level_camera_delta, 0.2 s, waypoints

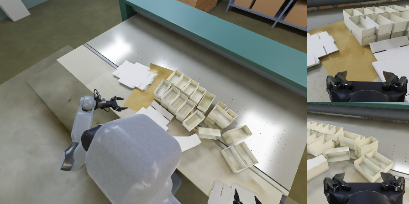R 442 832 -13, 26 57 78, 95 1 -32, 89. L -217 985 580, 75 56 36, 44 -1 -90, 89. Camera 1092, 0 86 52, 100 0 0

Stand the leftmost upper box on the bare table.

L510500505500500500461
